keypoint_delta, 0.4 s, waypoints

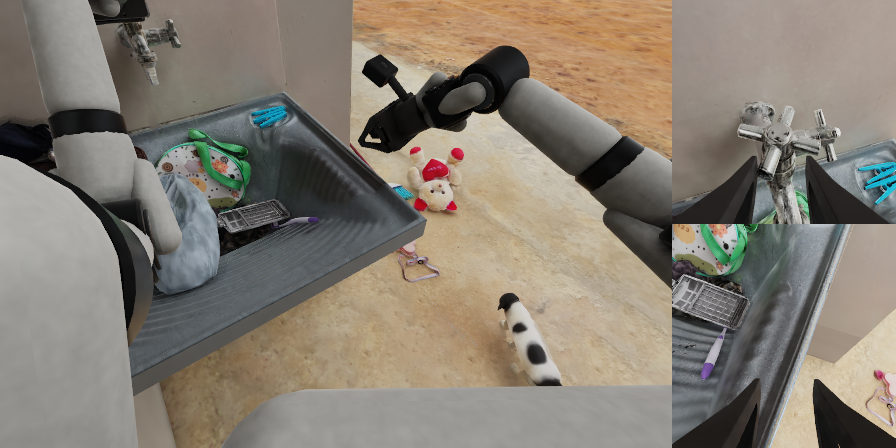R 59 337 549, -60 65 47, 62 0 79, 33. L -342 133 618, -25 35 90, 96 1 27, 30. Base. Camera 420, -1 72 69, 100 1 0

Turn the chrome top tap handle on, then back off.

R499499501500503495505502503 L514501505501498500509499504
